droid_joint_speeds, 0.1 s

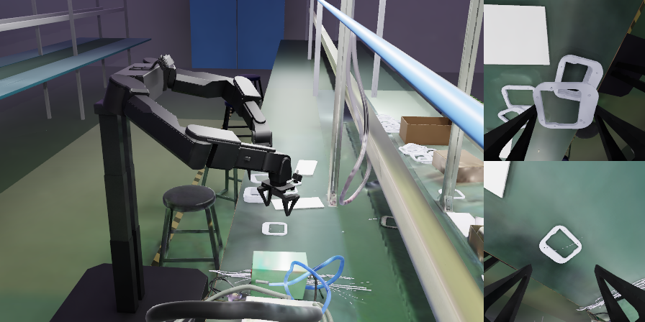R joints -70 36 89 -67 -75 13 73, 525 -243 85, 0 0 -100, 71 -70 0, 99. L joints 75 -19 -102 80 75 -12 -69, 448 43 82, -1 -2 -100, -97 -24 1, 85. Camera 560 -1766 809, -10 93 -34, 99 10 0

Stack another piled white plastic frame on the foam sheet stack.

[0.00, 0.00, 0.00, 0.00, 0.00, 0.00, 0.00, 0.00, 0.00, 0.18, -0.12, -0.02, -0.19, -0.32, 0.09, 0.22]
